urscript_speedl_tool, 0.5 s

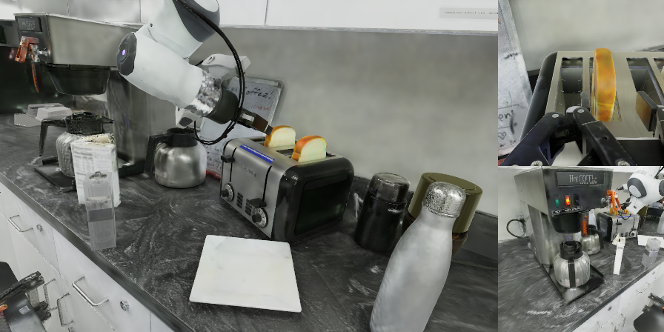R 46 146 678, 73 40 55, 60 -1 -80, 51. Camera 382, 4 35 94, 99 -10 0

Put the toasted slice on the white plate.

speedl(in_tool([-0.007, 0.002, 0.036, 0.04, 0.00, -0.02]), a=5)
rq_move(111)
